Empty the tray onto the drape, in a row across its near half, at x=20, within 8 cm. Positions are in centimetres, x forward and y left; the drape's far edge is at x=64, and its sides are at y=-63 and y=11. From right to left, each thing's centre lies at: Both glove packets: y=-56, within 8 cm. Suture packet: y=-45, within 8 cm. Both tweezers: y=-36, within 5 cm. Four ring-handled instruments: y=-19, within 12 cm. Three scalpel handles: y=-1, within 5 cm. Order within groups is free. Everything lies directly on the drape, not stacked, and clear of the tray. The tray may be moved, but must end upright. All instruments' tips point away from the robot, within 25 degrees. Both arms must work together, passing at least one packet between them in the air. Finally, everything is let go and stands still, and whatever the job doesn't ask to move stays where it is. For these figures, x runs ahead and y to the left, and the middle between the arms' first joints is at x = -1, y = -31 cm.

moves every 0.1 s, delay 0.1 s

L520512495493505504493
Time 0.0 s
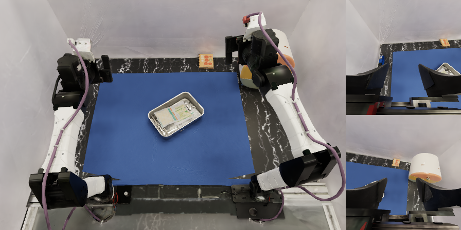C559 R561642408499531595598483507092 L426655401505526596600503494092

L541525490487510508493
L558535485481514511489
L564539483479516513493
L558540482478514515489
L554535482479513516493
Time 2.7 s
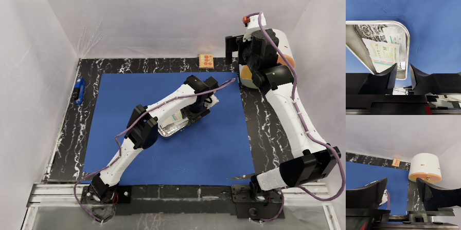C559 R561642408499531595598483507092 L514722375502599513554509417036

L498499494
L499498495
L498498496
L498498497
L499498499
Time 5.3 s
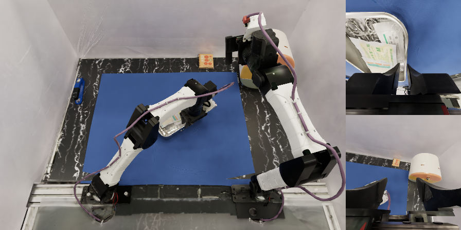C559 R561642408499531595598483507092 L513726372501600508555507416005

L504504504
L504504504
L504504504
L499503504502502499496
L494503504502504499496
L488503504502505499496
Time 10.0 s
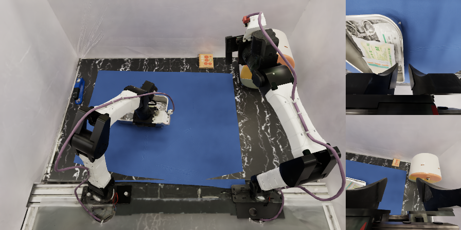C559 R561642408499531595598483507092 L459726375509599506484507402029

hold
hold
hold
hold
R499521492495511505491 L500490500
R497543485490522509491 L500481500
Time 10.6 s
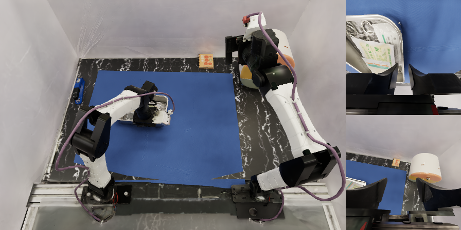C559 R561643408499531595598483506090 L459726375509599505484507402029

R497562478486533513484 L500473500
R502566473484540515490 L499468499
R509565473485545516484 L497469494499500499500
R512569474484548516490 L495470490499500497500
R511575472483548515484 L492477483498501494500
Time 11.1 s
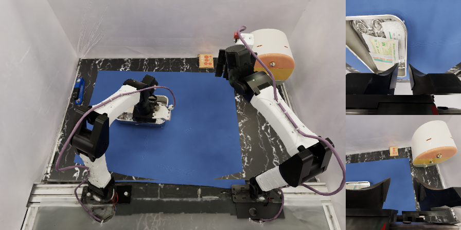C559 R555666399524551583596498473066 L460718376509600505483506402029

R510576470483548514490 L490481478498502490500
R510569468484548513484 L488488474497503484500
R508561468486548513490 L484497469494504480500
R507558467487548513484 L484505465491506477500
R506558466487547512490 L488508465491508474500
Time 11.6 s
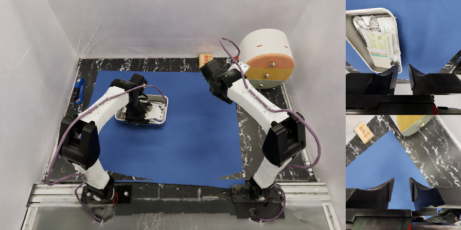C559 R555696390548574547570500429046 L454713369523597501482505402029

R503559466486544512485 L492510466491509472500
R501559468486541513491 L495510466491509471500
R500551476491530509494 L499512470493508474500
R503546482494520505500 L502515473495508478500
R507544485496512501500 L506520478497506484500
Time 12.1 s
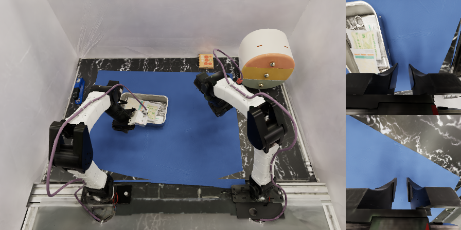C559 R553718382550585517537497407031 L447718361546588489477500403029

R506544492498507500500 L507523483498504489500
R505534496498505499500 L507528489500502492500
R505524498499504499500 L505531495501501493500
R505515499499503499500 L505527497500500494500
R507511496499503498500 L504521499500499495500
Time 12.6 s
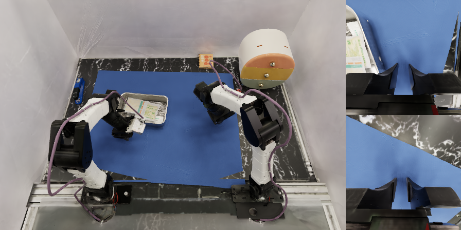C559 R552729381549586515533498406031 L448727357550585484472499404029

R508509494497503498500 L504514499501498495500
R509507493497503497500 L504512497500498495500
R509506493496502497500 L504510494499498495500
R510506492496502497500 L503508493498498495500
R510505491496502497500 L503507492498498495500
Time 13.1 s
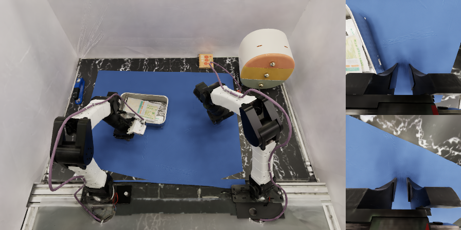C559 R552730382548586517533500406031 L448730359550585487472502404029

R510505491495502496500 L503506492498498495500
R509504492496502497500 L503506491498498496500
R507502493496502497500 L503505491497498496500
R505500495498501498500 L502504493498499496500
R504498496 L502501497499499497500
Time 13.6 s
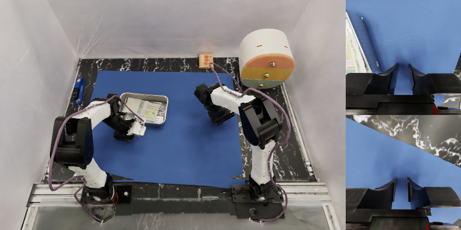C559 R554732380550586513531496405031 L448731357552584486473500404029

R502499499 L502500499
hold
hold
hold
hold
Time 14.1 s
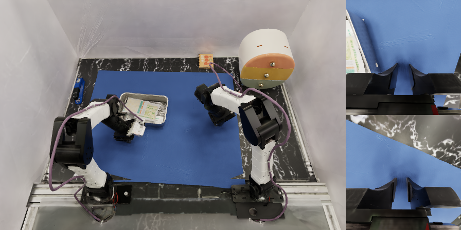C559 R554732379550586512531495405031 L449731357554583486474501404029

hold
R501501501 L500502500
R500501501 L500502500
R500500501 L499502500
hold
R500507501 L499508499
R500508501 L500509499
R500509501 L500510499
R500509501 L500509499
R500508501 L499509498
R500508501 L499509498
R502507502 L501509498
R504507502 L503509497
R505506503 L505509497
R507506503 L506508497
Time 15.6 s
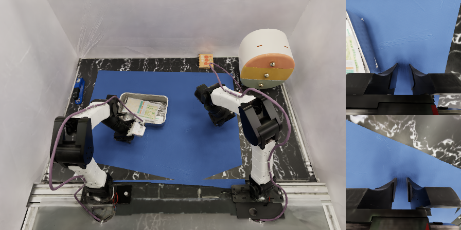C559 R554732379550586512531495405031 L449732357554583486474501403029

R509505504 L508508496
R510505504 L510507496
R510505504 L511506496
R510505504 L511506495
R510505503 L510504495
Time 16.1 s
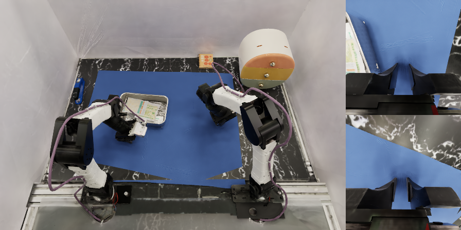C559 R556732380550586512530496405031 L451732357554583486474501404030

R510505503 L510503495
R511505503 L509504495
R511505503 L508504495
R511504503 L508503495
R511502504 L509502495
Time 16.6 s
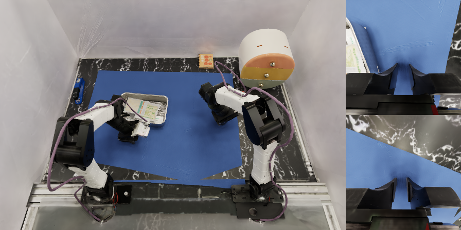C559 R558732381549586512530496405031 L454732356554583486473501404030

R510502504 L509501495
R510503503 L509501495
R510503503 L509502495
R510503503 L509503495
R511503503 L509503495
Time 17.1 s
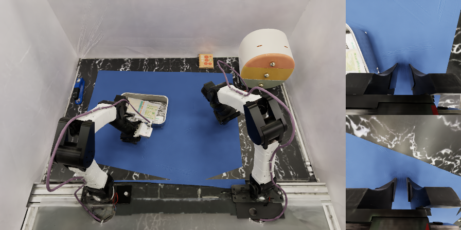C559 R560732381549586512530496405031 L456732356554583485473501404030

R511503503 L508503495
R511502503 L508503495
R510502503 L509503495
R509502503 L507503495
R507502502 L505503496
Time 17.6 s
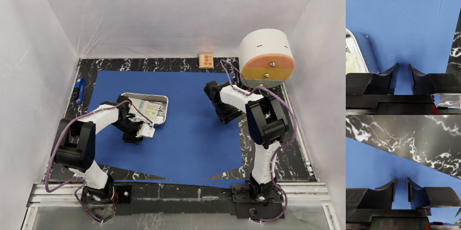C559 R562732382549586512530496405031 L459732355554583486473501404030

R506502501 L503502496
R505502501 L502501496
R505502501 L502502496
R505502501 L502502496
R505501501 L502503496
R505502501 L502503496
R505502501 L502503496
R505501501 L502503496
R505501501 L502503496
R505501501 L502504496
R505502501497499504500 L503504496501500508500
R506503501495499510500 L503505496502500515500
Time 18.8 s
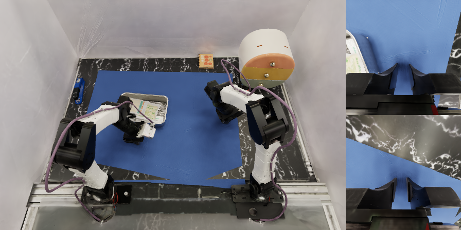C559 R563732382549586512530496405031 L459732355554583486474501404030

R505503501493499516500 L502505496504500521500
R501505501492498522500 L497506499505498526500
R496507500492497525500 L492508502506496528500
R493507499492496526500 L491508503506495529500
R492507499492495526500 L491507503506495529500
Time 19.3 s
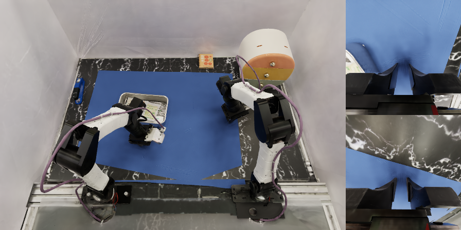C559 R567733383530595504527495404031 L463732353534594490469501405030

R492507499493495526500 L490507503506495529500
R492507499493495526500 L490506503506495528500
R490508499493495525500 L490506503506495527500
R489508500495494519500 L492504503504495520500
R491508501497494513500 L493504503503495514500
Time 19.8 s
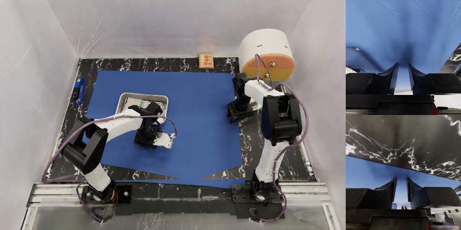C559 R568734383504600498527497404031 L463733353506600497469499405030

R493507502499494507500 L496502502502495508500
R494507502499495504500 L498502502501496505500
R496507503499495502500 L500502503501496503500
R497507503500496501500 L502502502501497502500
R498507504500496501500 L503502502501497502500
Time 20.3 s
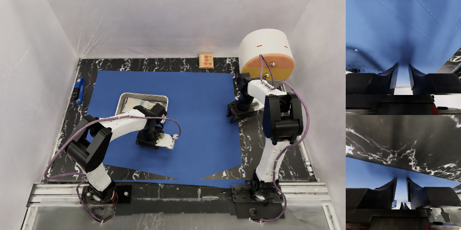C559 R568734383501600497529497404031 L463734353504600498471499404030

R500507504500496500500 L505502502501498501500
R501507505500496499500 L507502501
R503507506500497499500 L508502501500498499500
R504507506500497498500 L510502500
R506508507501497498500 L511502500
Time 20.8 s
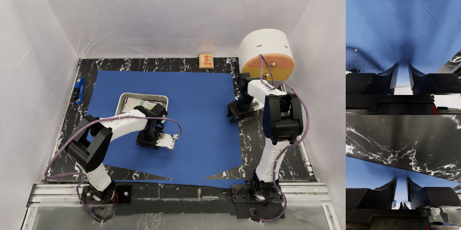C559 R568734383501600497531497405031 L463734353503600499472500404030

R507508507501498497500 L513502499499499497500
R509508508501498496500 L514502499499499497500
R510508508501498496500 L515502499499499497500
R512508509501498497500 L517503499499499497500
R513508509501499497500 L518503499499499497500
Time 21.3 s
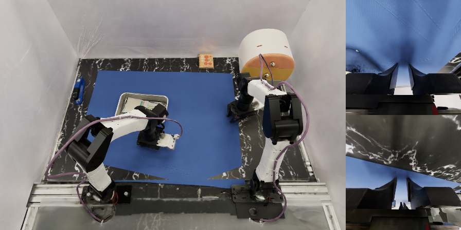C559 R568734383501600497532497405031 L464734353503600499473499404030

R514508510501499497500 L518503499499499497500
R514508510501499496500 L518503499499500497500
R513508510501498496500 L518503500500500497500
R513508510501498496500 L518502500500500497500
R514508510501498496500 L518502500500499497500
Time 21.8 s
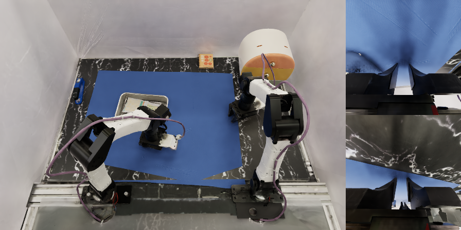C559 R570734383500600497531497405031 L467734352503600498473499404030

R514508510501499496500 L518502500500499497500
R515508510501499496500 L518502501500499497500
R513508509501499496500 L516502501500499497500
R511508509501498496500 L514502502500499497500
R509508508501498496500 L513502502500500497500
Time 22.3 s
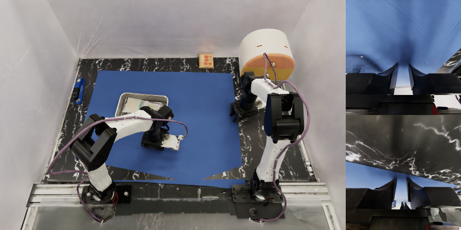C559 R572734384500600497531497405031 L468733351503600498473499404030

R509508508501498496500 L513503502500500497500
R509508508501498496500 L512503502500500497500
R509508508501498496500 L512503502500500497500
R509508508501498496500 L512503502500500497500
R509508508501499496500 L513503502500500497500
R509508508501499496500 L513503502500500497500
R509508508502499496500 L513503502500500497500
R509508508501499496500 L512503502500500497500
R509509508501499496500 L512503502500500497500
R509495508501499496500 L513490502500500497500
R509482508501499496500 L513476502500500497500
R509472507503495498500 L511465505500500496500
R506463506506491500500 L505456509502499497500
R503461503510484504506 L494454519504496493500
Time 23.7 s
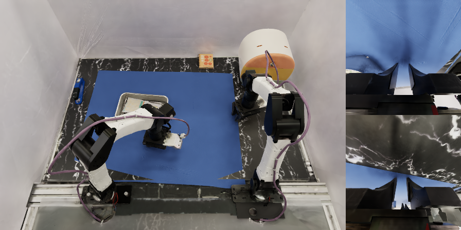C559 R574731384503600495532494405031 L472729352506600496472497404030

R501457502514478506506 L485454528505494490500
R499454502518474509508 L478458538506492487500
R497458499518471511500 L478464543507493487500
R495464498517469512507 L482473542507496488500
R494466500518468512505 L485479541507498489500
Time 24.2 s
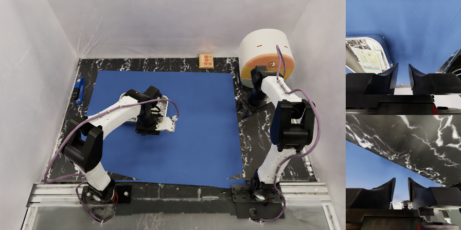C559 R578719381497600506553507415041 L465718363519598499484503401030

R493466501519467512508 L488486538506499491500
R493464502520467512505 L491494536506499492500
R493462502521467512508 L496503527504500495500
R493462502521467512505 L500508521505501497500
R492462500521467512507 L503509519506501498500
